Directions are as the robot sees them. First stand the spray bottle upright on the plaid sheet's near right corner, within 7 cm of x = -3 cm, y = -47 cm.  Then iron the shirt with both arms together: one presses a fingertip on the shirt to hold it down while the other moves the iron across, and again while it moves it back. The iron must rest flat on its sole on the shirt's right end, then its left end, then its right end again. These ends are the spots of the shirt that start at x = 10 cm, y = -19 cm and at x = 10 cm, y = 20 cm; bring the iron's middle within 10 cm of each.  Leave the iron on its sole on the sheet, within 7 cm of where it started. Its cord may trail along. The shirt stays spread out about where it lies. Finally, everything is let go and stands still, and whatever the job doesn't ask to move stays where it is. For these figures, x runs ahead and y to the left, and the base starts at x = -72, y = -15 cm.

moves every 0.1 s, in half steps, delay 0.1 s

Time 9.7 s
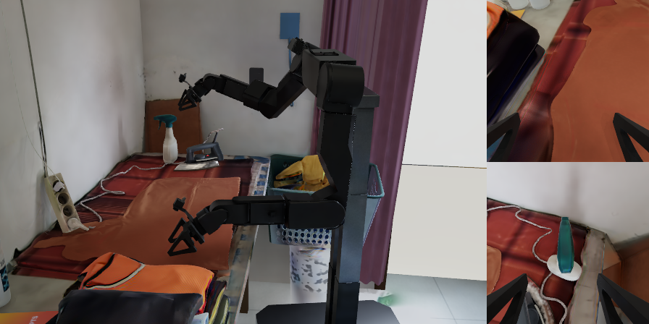C520 R427635794424564489485499599074e536620777 L444684572418555481487514598099e562659579

hold
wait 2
R484516499498498500496
R468532497
R460548499
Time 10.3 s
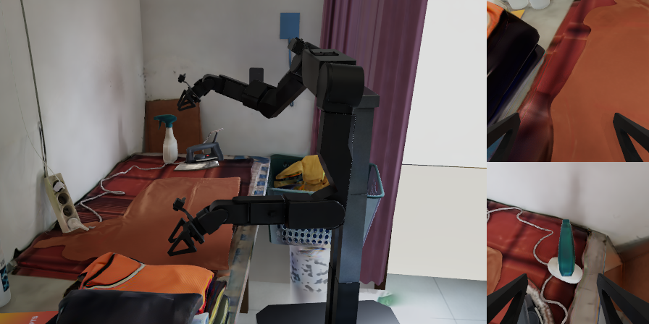C520 R425635794423563488483499599072e535619777 L444684572418555481487514598099e562659579

R464552493
R469554486
R475546484
R479536486498498496490
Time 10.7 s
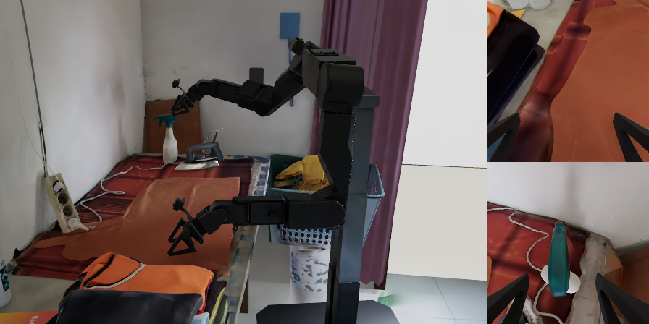C520 R419642795423563488484499599070e528617776 L444684572418555481487514598099e562659579

R481528488500498498490
R483526487500498498494
R485528485
R485526485
